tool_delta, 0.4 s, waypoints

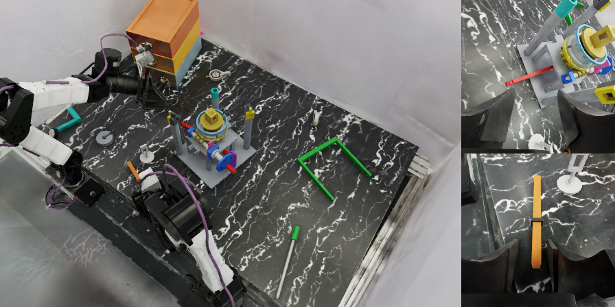R -252 1088 530, -54 28 80, 83 0 56, 43. L -200 946 777, 94 33 12, 28 -50 -82, 60. Camera 1105, 1 85 53, 100 -1 0

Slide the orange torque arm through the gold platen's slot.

R497501505500498500457 L500500500500500500499
